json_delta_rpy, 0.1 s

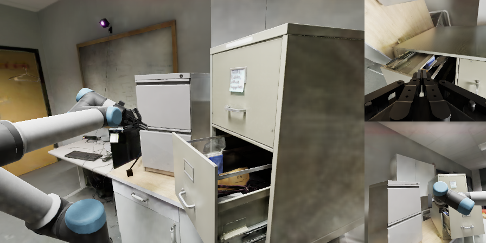R 330 30 440, 51 -67 -53, 34 -40 85, 1. Camera -263 -572 650, 82 53 -23, 54 -84 -4

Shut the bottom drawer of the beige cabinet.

{"arm": {"position": {"x": 0.0, "y": -9.6, "z": -1.5}, "rotation": {"roll": -0.3, "pitch": 0.4, "yaw": -0.5}, "grip": 0.00}}
